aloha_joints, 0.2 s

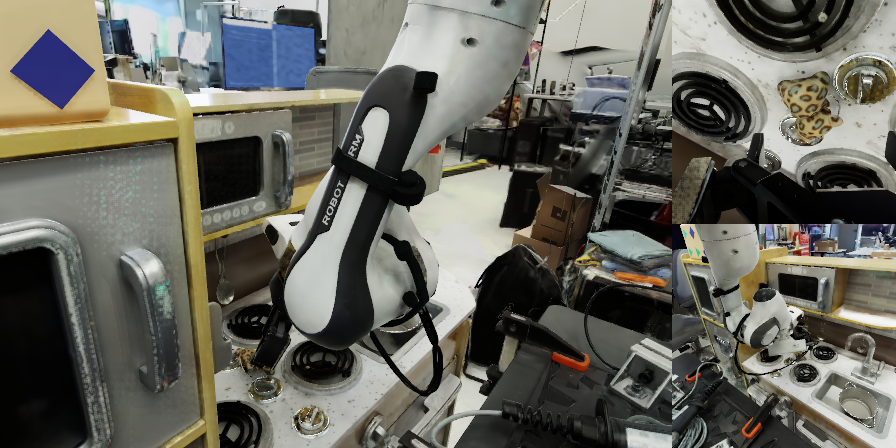R joints 0 57 5 -112 5 198 -41, 662 53 72, 47 6 -88, -56 79 -24, 84. Camera 227 396 482, 62 -70 -36, -74 -67 4
[0.006, 0.994, 0.080, -1.960, 0.083, 3.464, -0.722, 1.00]

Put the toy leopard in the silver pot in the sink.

[0.009, 1.050, 0.076, -1.884, 0.073, 3.438, -0.732, 1.00]
